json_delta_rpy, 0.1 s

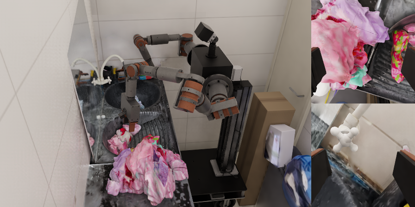R 545 -391 89, 95 31 4, 23 -79 57, 61. L 474 439 256, 10 12 -99, 30 -95 -8, 72. Camera 454 1498 1103, -9 -82 -56, -99 10 0

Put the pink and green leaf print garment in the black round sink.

{"right": {"grip": 0.85}, "left": {"position": {"x": 2.2, "y": -34.2, "z": -26.0}, "rotation": {"roll": 0.6, "pitch": 0.9, "yaw": 0.6}}}
